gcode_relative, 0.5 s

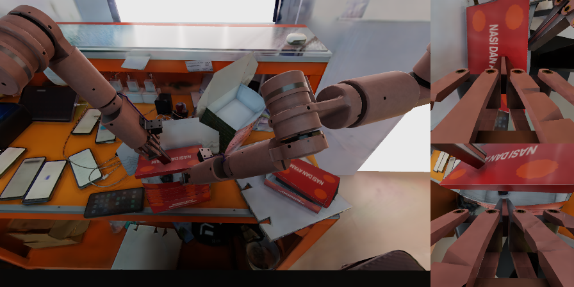R 347 79 162, 35 57 -74, 41 -81 -43, 0. L 389 131 196, 13 -31 -94, -97 -23 -5, 0. Base. Head 0 46. Camera 58 0 595, 69 0 -72, 0 -100 0

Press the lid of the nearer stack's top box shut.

T2 G91 G1 X-1.5 Y-0.3 Z-4.1 A-0.1 B0.0 C0.2 S0.0
